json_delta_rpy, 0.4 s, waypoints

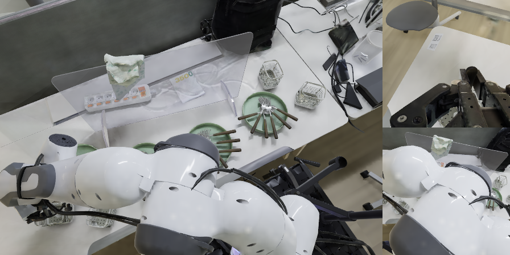R 402 627 200, -26 72 -65, 94 34 0, 14. Camera 138 173 1039, 34 -17 -92, -45 -89 0

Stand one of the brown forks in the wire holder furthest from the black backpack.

{"arm": {"position": {"x": -0.4, "y": 0.5, "z": 0.3}, "grip": 0.34}}
